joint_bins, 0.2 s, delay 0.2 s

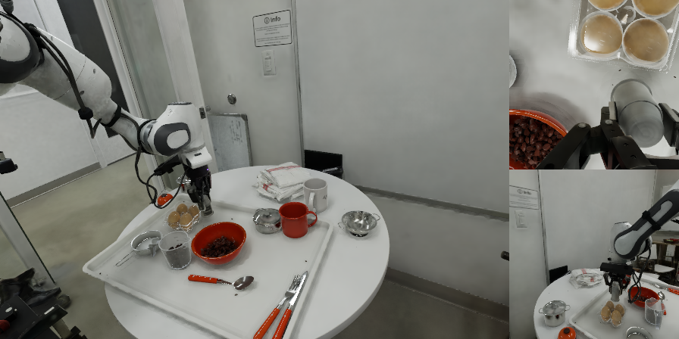R joints 26 55 -19 -88 23 139 68, 683 110 94, -1 0 -100, 95 32 -1, 40. Camera 133 -518 585, 73 53 -43, 53 -84 -13

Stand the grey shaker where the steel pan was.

128 127 128 127 128 128 126 0
